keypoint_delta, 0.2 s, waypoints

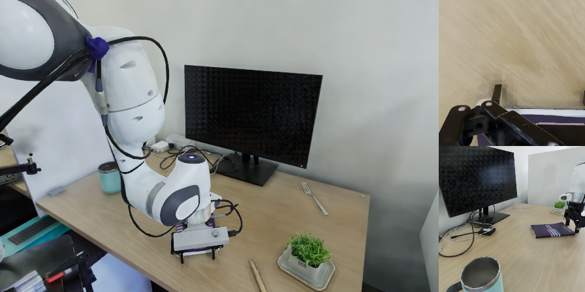R -70 617 541, 0 100 0, -99 0 -16, 88. Camera 620, 0 41 91, 100 1 0

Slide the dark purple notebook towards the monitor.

R499499499504500501495500500
